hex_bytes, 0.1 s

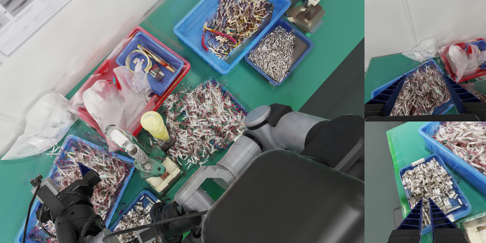R -91 953 -158, -51 78 -36, -47 10 88, 17. L -316 791 1, -50 61 62, 79 2 61, 103. Camera 1007, 0 98 19, 100 0 0

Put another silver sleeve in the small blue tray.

7BE8137B38167F278CFFF800800800800800800000
